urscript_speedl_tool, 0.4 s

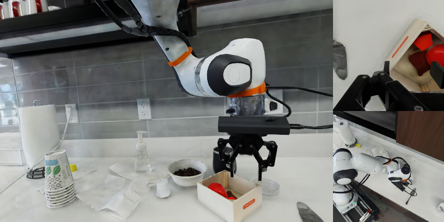R 195 237 451, 0 100 4, -92 -2 38, 60. Camera 346, -1 11 99, 100 7 0

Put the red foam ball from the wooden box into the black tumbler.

speedl(in_tool([-0.038, 0.094, 0.005, 0.00, 0.05, 0.05]), a=5)
rq_move(73)
